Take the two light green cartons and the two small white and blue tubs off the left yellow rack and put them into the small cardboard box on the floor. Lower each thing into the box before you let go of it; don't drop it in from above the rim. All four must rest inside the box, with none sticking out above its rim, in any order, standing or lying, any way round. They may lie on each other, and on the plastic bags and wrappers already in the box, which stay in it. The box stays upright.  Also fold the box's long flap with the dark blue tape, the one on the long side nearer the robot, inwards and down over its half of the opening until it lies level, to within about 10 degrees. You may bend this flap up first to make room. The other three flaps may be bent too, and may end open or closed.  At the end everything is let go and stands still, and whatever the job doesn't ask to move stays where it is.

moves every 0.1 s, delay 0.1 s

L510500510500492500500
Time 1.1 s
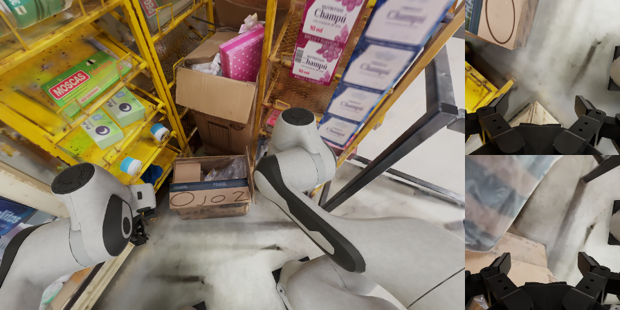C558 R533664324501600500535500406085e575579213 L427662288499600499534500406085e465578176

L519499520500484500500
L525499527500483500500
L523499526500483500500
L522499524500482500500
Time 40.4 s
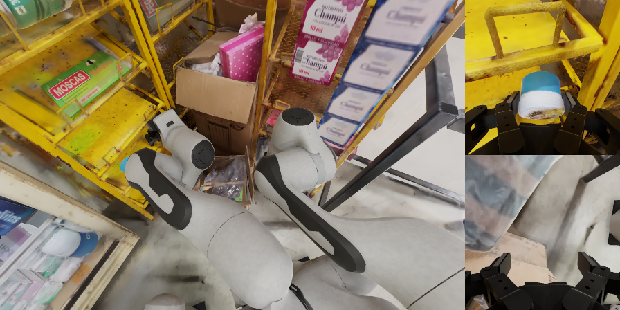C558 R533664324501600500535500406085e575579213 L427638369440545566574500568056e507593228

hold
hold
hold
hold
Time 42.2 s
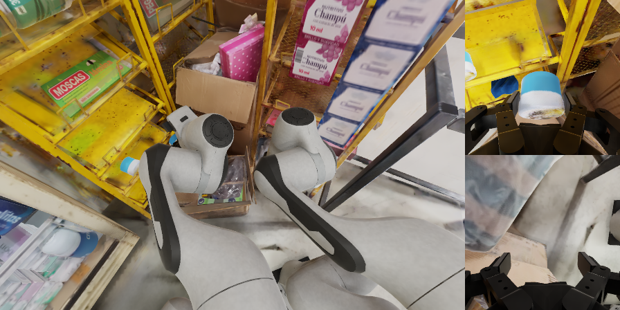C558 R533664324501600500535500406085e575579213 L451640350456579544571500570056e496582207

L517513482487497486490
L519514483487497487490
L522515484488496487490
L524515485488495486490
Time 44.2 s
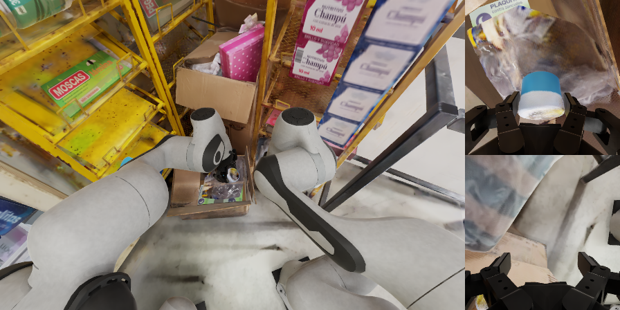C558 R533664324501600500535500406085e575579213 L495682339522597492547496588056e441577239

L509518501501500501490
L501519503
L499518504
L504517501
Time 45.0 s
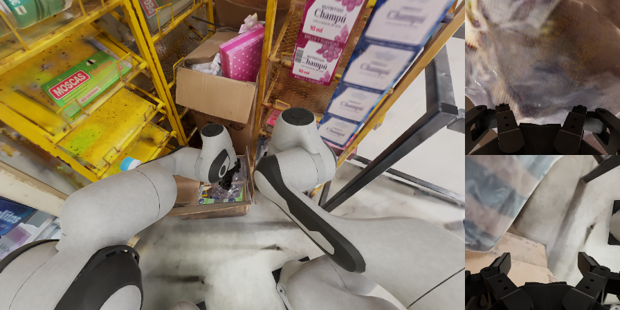C558 R533664324501600500535500406085e575579213 L499696338521598493548497588056e439580247

L501507502
L501507502
L501508502
L501505502
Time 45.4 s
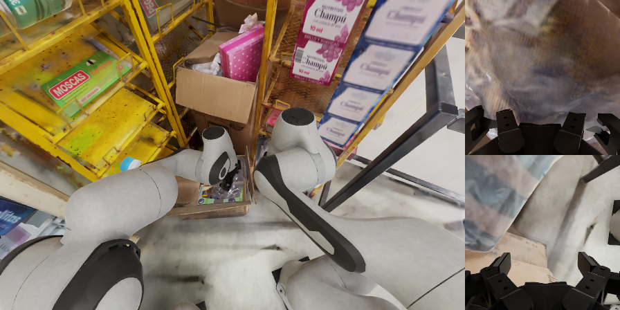C558 R533664324501600500535500406085e575579213 L499699338521598493548497588056e439581249

L500501502
L500499502
L500499502
L500499502
L500499502
hold
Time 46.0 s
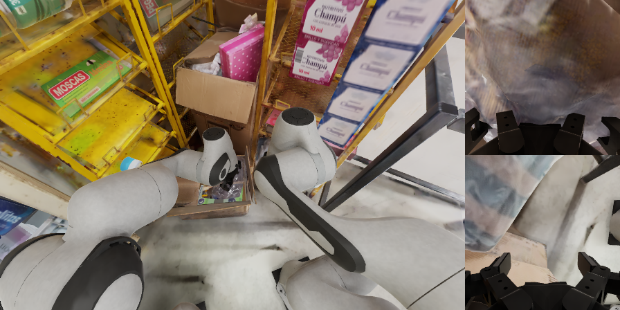C558 R533664324501600500535500406085e575579213 L499700338521598493547496588056e439582250

hold
hold
L500500501500500500517
L500500500500500500517
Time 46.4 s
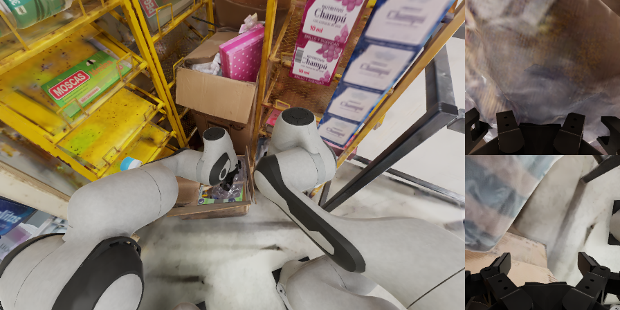C558 R533664324501600500535500406085e575579213 L499700338521598493547496588056e439582250

L500500500500500500517
L500500500500500500511
hold
hold
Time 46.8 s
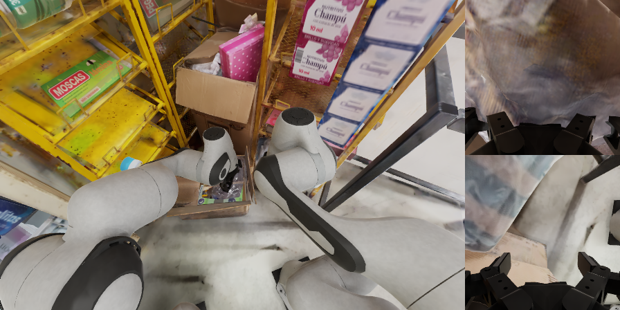C558 R533664324501600500535500406085e575579213 L499700338521598493547496588073e439582250

hold
hold
L495478501
L490455502
L484440501
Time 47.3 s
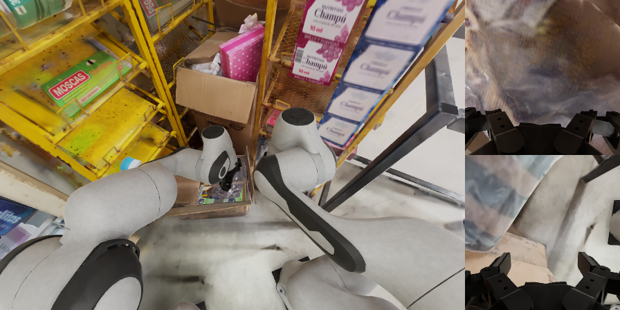C558 R533664324501600500535500406085e575579213 L498694339521597494547496588072e441580247

L486444498500500501500
L479469490502500506500
L471489483504500513500
L479501483503500512500
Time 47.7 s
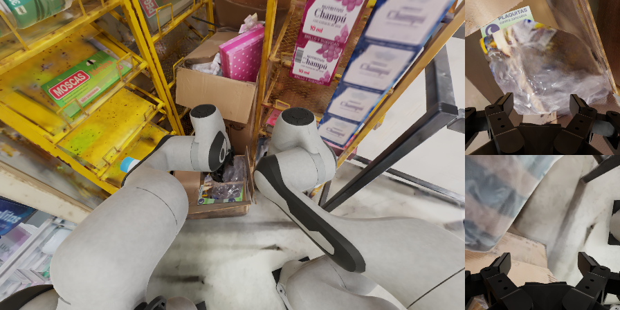C558 R533664324501600500535500406085e575579213 L489676338514599496547497588072e457573231

L482496487503501508500
L471493489503501507500
L463493487504500509500
L474491486505501509500
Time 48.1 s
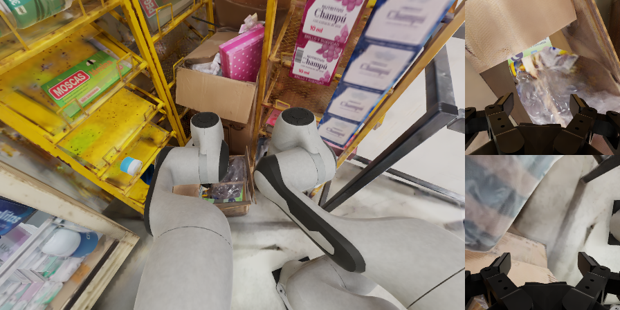C558 R533664324501600500535500406085e575579213 L478674332499600500548500588072e478574218

L474487490504502507500
L467485491504501506500
L479491494502501503500
L482491493503501505500
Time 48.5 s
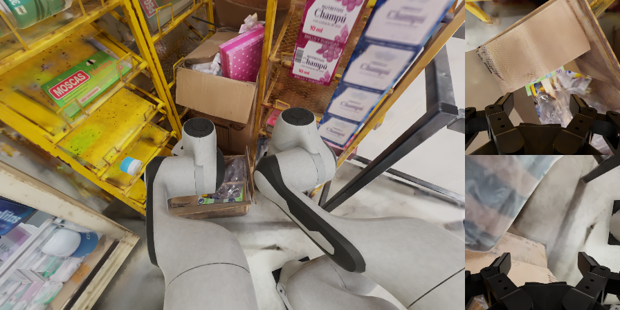C558 R533664324501600500535500406085e575579213 L466669328488599506549500587072e487577209

L476488493504501506500
L466483490505501508500
L481490493503501504500
L482491496503502506500
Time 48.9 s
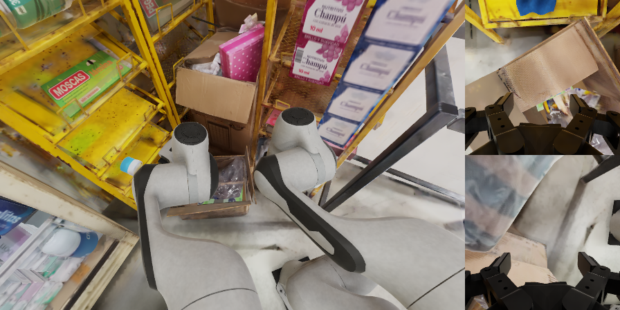C558 R533664324501600500535500406085e575579213 L456664326480597511549500587072e492580203

L474487497505502508500
L465482495507501510500
L482490496504501506500
L483491499504501507500
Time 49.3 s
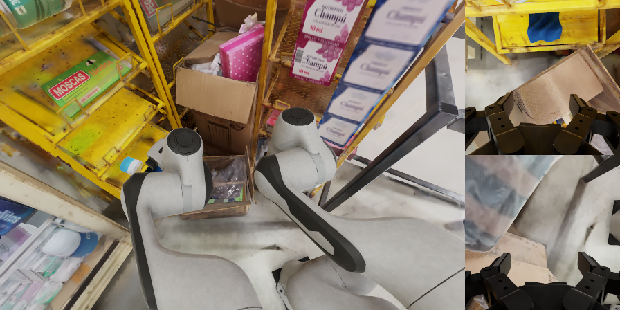C558 R533664324501600500535500406085e575579213 L445659324470594518551500586072e496583199

L475485502506501511500
L473485500507500511500
L476487501507500512500
L472483505509501514500
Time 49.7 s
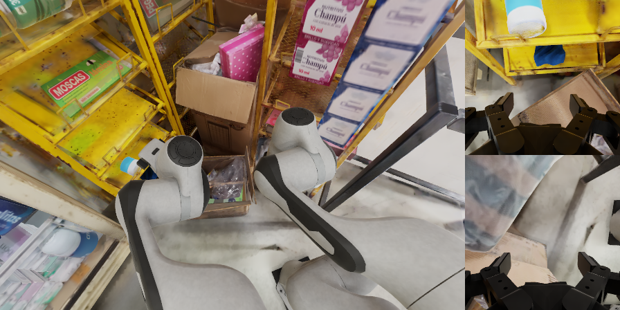C558 R533664324501600500535500406085e575579213 L436653325457587526552500586072e501587197

L465480505510500517500
L467482505509501516500
L469482506509501516500
L468481506510500516500
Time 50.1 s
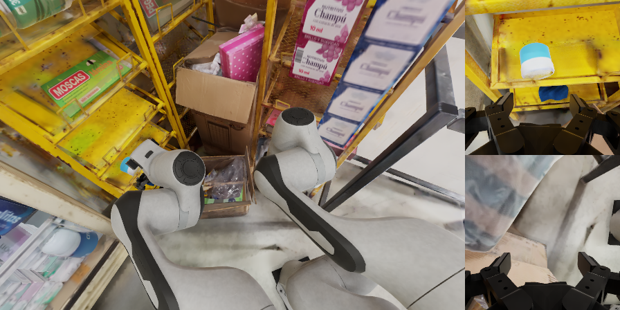C558 R533664324501600500535500406085e575579213 L423645328440570537553500585072e508592198

L481489502506500510500
L495498500502500503500
L504499500
hold
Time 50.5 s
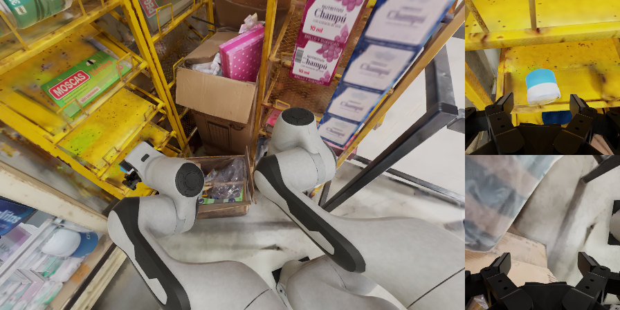C558 R533664324501600500535500406085e575579213 L416642329432560542553500585072e512596201

hold
hold
hold
L492507506499498500500
L485512510499496499500
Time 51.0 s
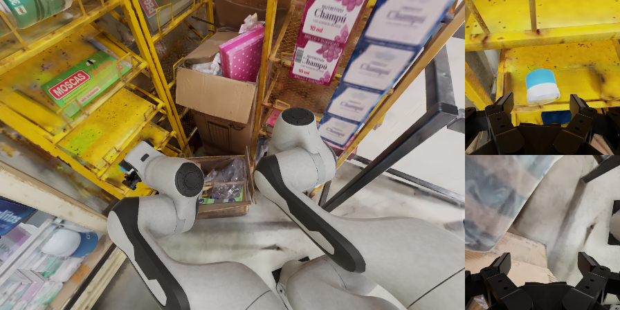C558 R533664324501600500535500406085e575579213 L416642329432560542553500585072e512596202

L482513513499495499500
L487508511
L493507507
L493508505
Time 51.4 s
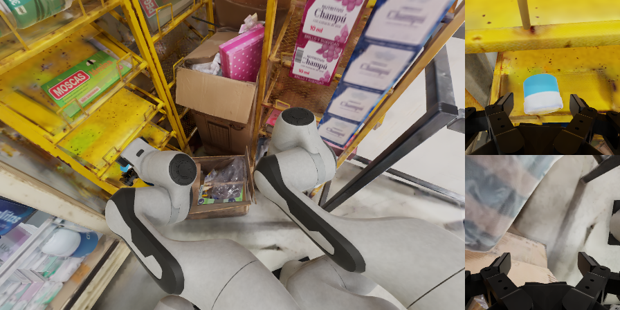C558 R533664324501600500535500406085e575579213 L410646333431562538549501587072e511594211

L492507504
L494505504
L496504504
L495504504
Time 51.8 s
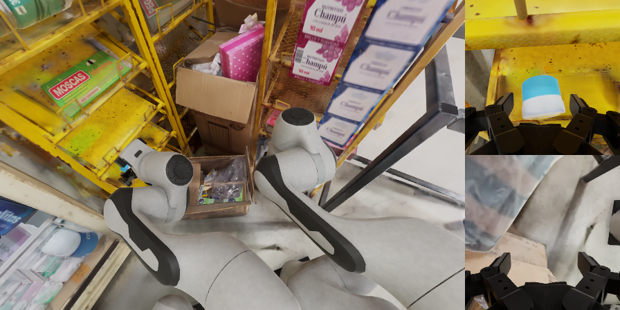C558 R533664324501600500535500406085e575579213 L408649334431562538549501587072e510593214

L494505504
L495503503
L498502502
hold
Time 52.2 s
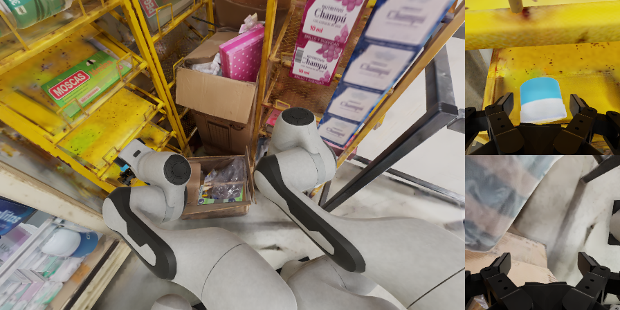C558 R533664324501600500535500406085e575579213 L406650335431562538549501587072e509592216

hold
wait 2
L500500501500500500460
L500499501500500500460
L500499500500500500460
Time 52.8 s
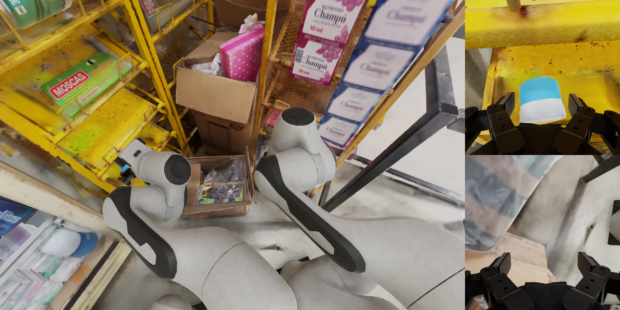C558 R533664324501600500535500406085e575579213 L406651335431562538549501587069e509592217

L500500499500500500460
L500500499500500500460
L500500499500500500460
L499487500501500503460
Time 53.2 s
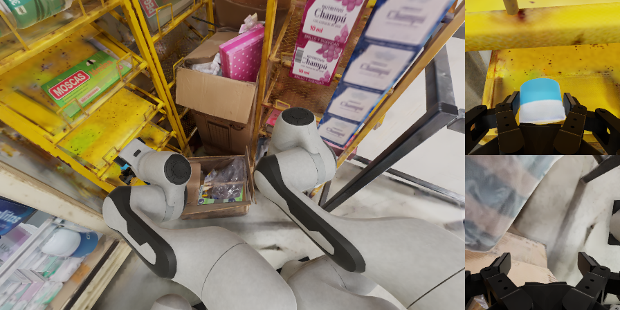C558 R533664324501600500535500406085e575579213 L406650336431562538549500587056e509593217

L499474500503500506490
L506467499504500507490
L514472496503500506490
L510485496501499503490
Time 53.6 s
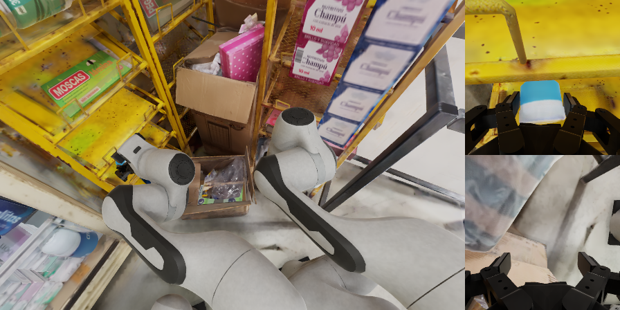C558 R533664324501600500535500406085e575579213 L407641335427555541549501587056e513596215

L503495498
L498500501
L499499502
L501499502
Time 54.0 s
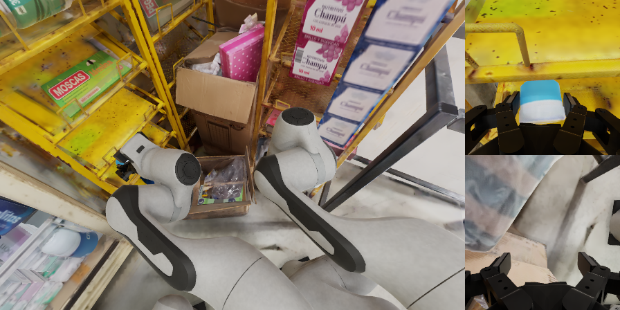C558 R533664324501600500535500406085e575579213 L408638334425553540548501588055e515598212

hold
hold
hold
hold
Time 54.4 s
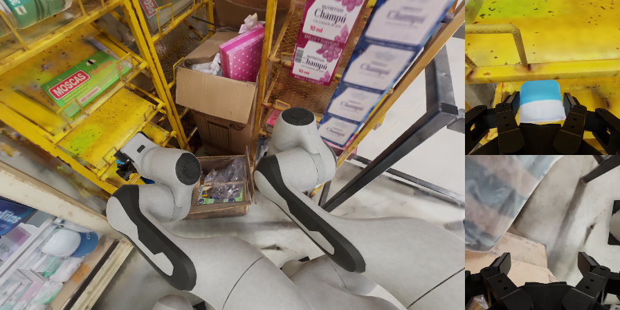C558 R533664324501600500535500406085e575579213 L409638335425553540548501588056e515598212

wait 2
L506498498500501498490
L512497496500501497490
L525498490496501491490
L533501485493500487490
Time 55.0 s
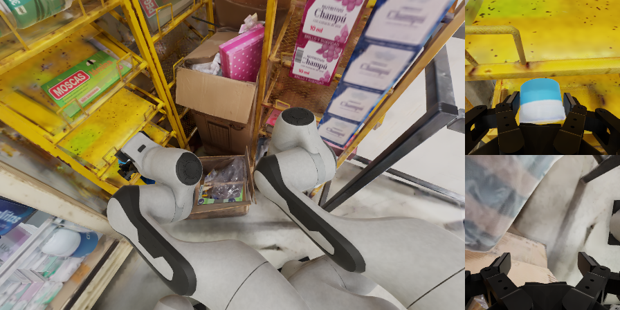C558 R533664324501600500535500406085e575579213 L412638334428556540549500587055e514598209

L526499489494500489490
L523501490494500489490
L525506488492500486490
L533507488491501482490
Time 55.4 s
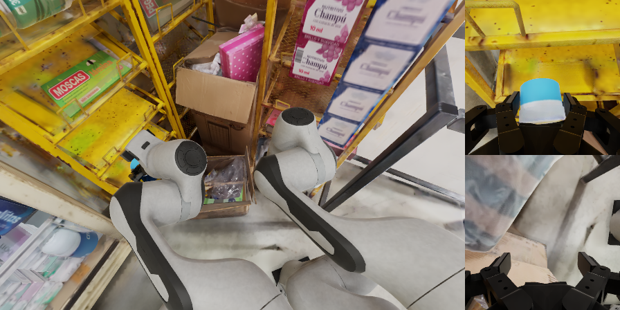C558 R533664324501600500535500406085e575579213 L422638330436569535548500588055e511595201

L530506490491500483490
L524511492490500484490
L523511493491500484490
L526511493491500484490
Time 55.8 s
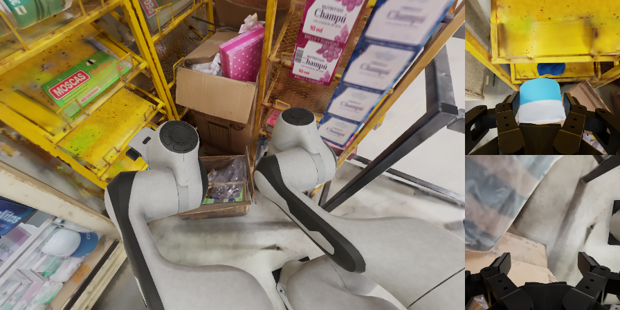C558 R533664324501600500535500406085e575579213 L435643325459588523549500587055e502588197

L529512493491500484490
L531513497492500485490
L531514500493499486490
L525512500494499490490
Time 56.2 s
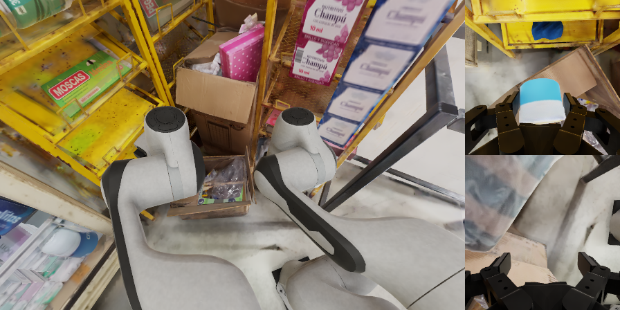C558 R533664324501600500535500406085e575579213 L448649323480597512549500587055e495582200

L525512504496499493490
L528513507497499494490
L532517509496499494490
L518510506497499497490
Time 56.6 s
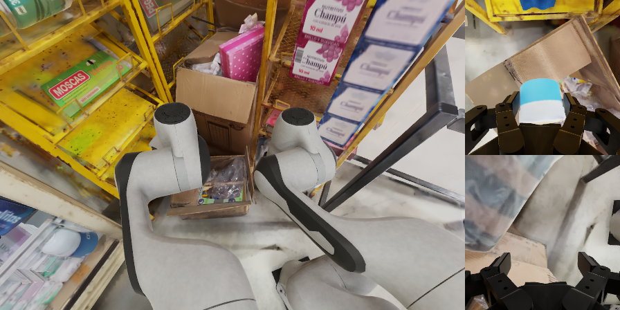C558 R533664324501600500535500406085e575579213 L460654325492599506548499588055e490579204

L516509507497499497490
L522513508497499496490
L532518511496499495490
L517510508
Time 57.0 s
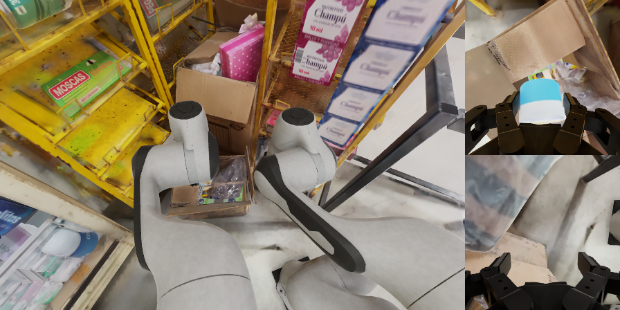C558 R533664324501600500535500406085e575579213 L470660328498600501548500588055e486577210

L509513511496500499490
L509521516494499499490
L514528522493499498490
L506515515496500499490
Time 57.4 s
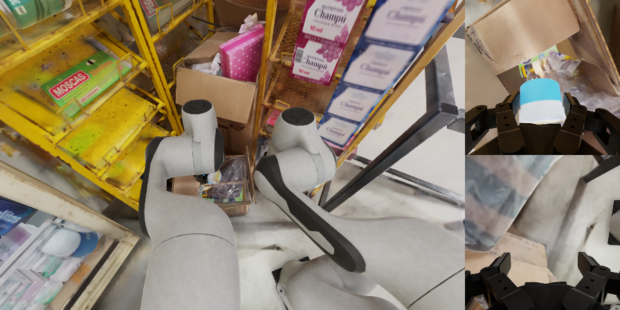C558 R533664324501600500535500406085e575579213 L476667334501600495547504588055e478575219

L501515507496500501490
L500513504497499502490
L503513508498499501490
L498513508498500500490e528509513
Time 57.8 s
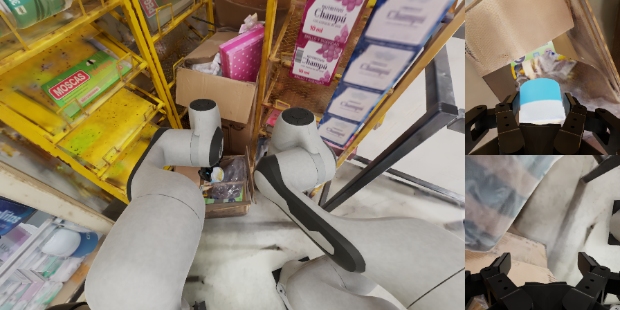C558 R533664324501600500535500406085e575579213 L477673338502600490547508588055e467574230

L502526509495501501490e555519521
L505519507496500501490
L501520503
L500522496
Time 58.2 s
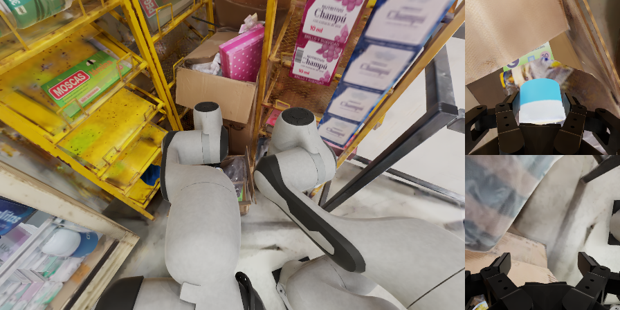C558 R533664324501600500535500406085e575579213 L478682341500599486547512588055e481580236

L498534495
L500527498
L502518499
L500514498
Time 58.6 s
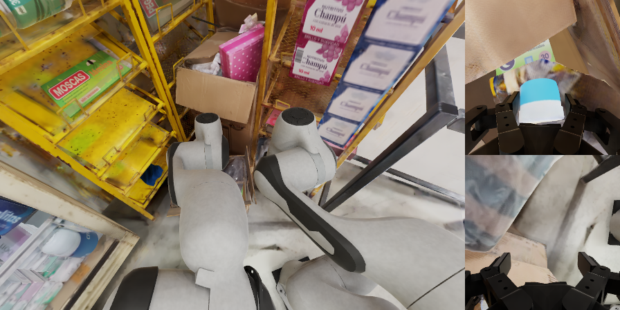C558 R533664324501600500535500406085e575579213 L477692340501599486547512588055e484581238

L498517496e511507505
L499515497e512508504
L501511498
L500508498
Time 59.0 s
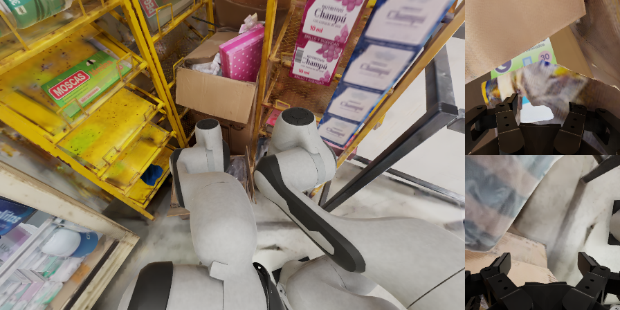C558 R533664324501600500535500406085e575579213 L477698339501599486547512588055e487584240

L499507498
L499508499
L500508499
L500508498
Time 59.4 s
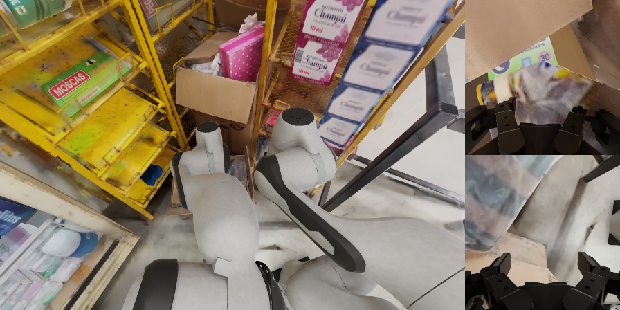C558 R533664324501600500535500406085e575579213 L477701339501599486547512588055e488584240

L499505498
L499502499
hold
hold
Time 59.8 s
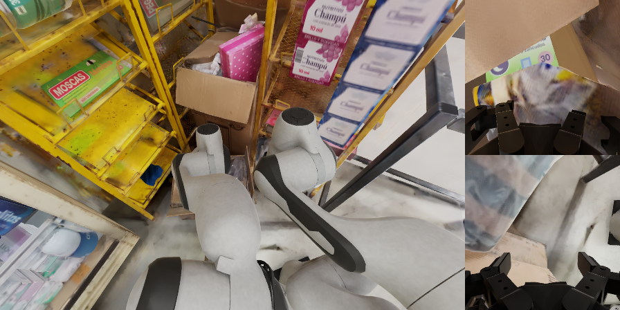C558 R533664324501600500535500406085e575579213 L477703338501599486547512588055e489585241

hold
L500500499499500501517
L500500500499500501517
L500500500499500500517
L500500500500500500512
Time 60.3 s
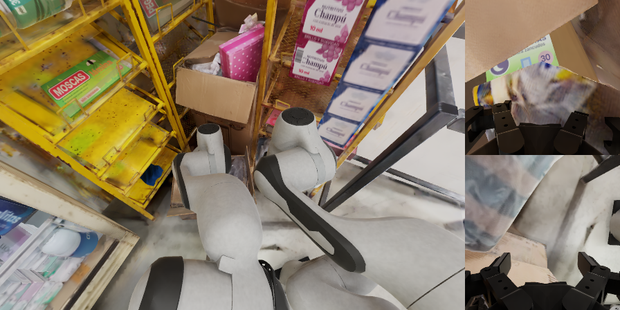C558 R533664324501600500535500406085e575579213 L477703338500599485547513587061e489585241

hold
hold
hold
hold
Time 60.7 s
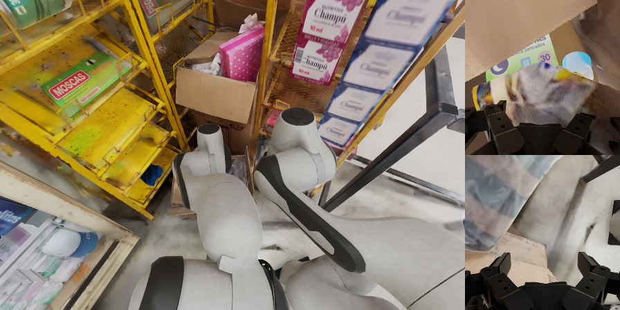C558 R533664324501600500535500406085e575579213 L477703338500599485547513587073e489586241

hold
hold
hold
hold
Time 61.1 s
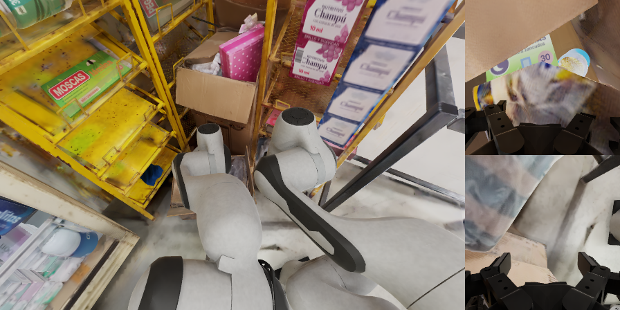C558 R533664324501600500535500406085e575579213 L477703338501599485547513587073e489585241

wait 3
L500477503
L500454506
L500438506
L498442503e487488484
L498449492503500501500e480484472
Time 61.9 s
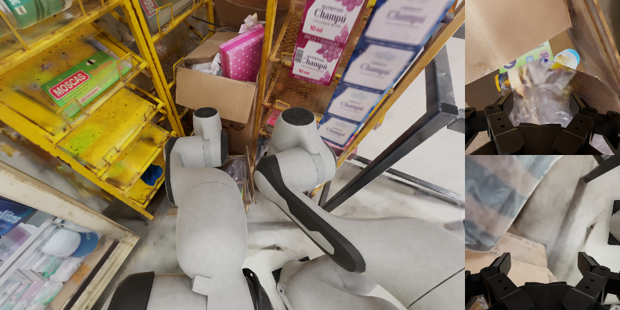C558 R533664324501600500535500406085e575579213 L477687341501599486547512588073e483581237

L500455485505500501500
L500472483504500499500
L495479481504500500500
L498481483505501501500
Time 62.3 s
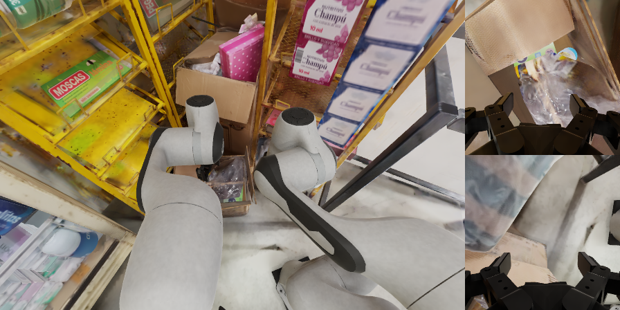C558 R533664324501600500535500406085e575579213 L476669336501600491546508588073e476575224

L503472472507501500500
L501480466505500499500
L500487462503500499500
L503496464
